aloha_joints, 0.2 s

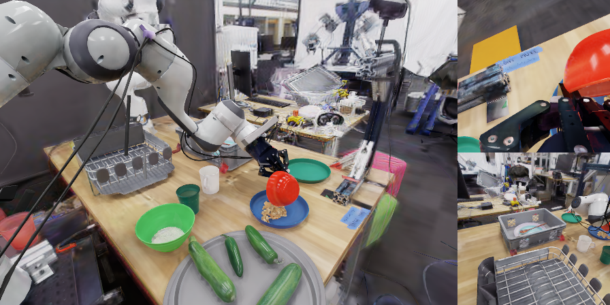R joints 12 59 -7 -76 -64 117 -30, 748 -103 98, 17 -84 -52, -93 3 -36, 5. Camera 235 -523 502, 51 75 -43, 81 -58 -5
[0.207, 1.022, -0.120, -1.323, -1.112, 2.050, -0.517, 0.06]

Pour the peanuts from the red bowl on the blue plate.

[0.243, 0.934, -0.113, -1.432, -1.141, 2.043, -0.475, 0.00]
